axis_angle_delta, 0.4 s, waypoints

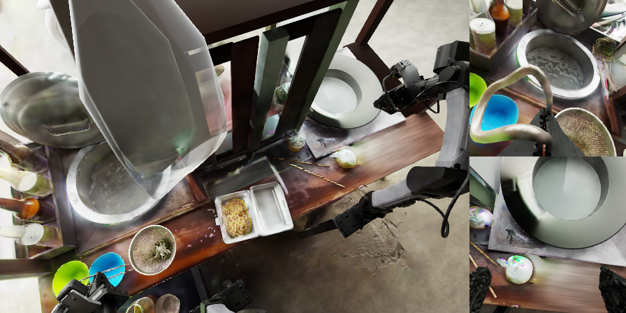R 275 -480 305, 48 -2 -88, 1 -100 3, 94. L 238 499 297, 87 4 -50, 20 -95 25, 3. Camera 112 190 958, 33 -19 -92, -50 -87 0

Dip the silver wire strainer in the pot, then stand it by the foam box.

right position: 0.0 0.0 0.0
left position: 13.7 1.8 1.5; rotation: -0.16 0.00 0.99 2.0; gripper: 0.0
